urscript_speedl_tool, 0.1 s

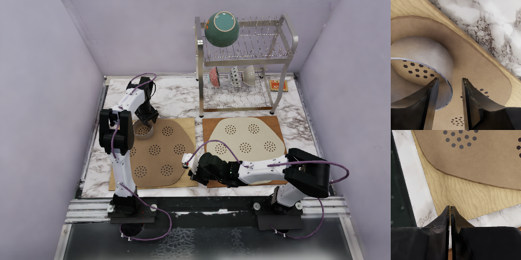R -17 916 285, -75 63 18, 24 0 97, 0. L -230 917 570, -15 98 13, 74 2 67, 34. Camera 972, 0 87 50, 100 0 0

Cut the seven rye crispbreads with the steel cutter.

speedl(in_tool([0.000, 0.000, 0.000, 0.00, 0.00, 0.00]), a=5) # right
rq_move(255) # right
speedl(in_tool([-0.003, 0.003, -0.001, 0.00, 0.00, 0.00]), a=5) # left
rq_move(200) # left
